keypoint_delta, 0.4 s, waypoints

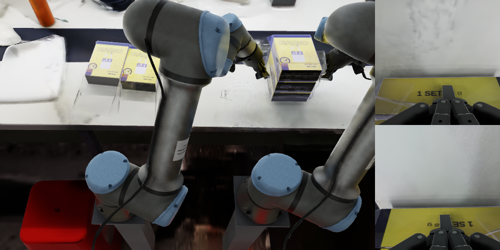R 470 948 804, -57 82 0, -1 0 -100, 0. L 305 946 808, 57 82 0, 1 -1 100, 0. Camera 997, 0 85 53, 100 0 0

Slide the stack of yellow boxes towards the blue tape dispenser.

R524501500500500500500499500 L528503499502499499502498499
